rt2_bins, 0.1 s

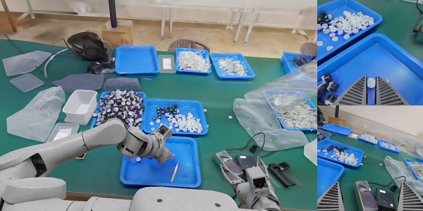R 362 -256 182, 93 0 -38, 12 -95 29, 119. L 486 -13 47, 48 -39 -79, -64 -77 -1, 16. Camera -109 33 852, 75 2 -66, 6 -100 4

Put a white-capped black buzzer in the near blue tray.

0 128 128 128 128 128 128 3 128 128 127 128 128 128 236
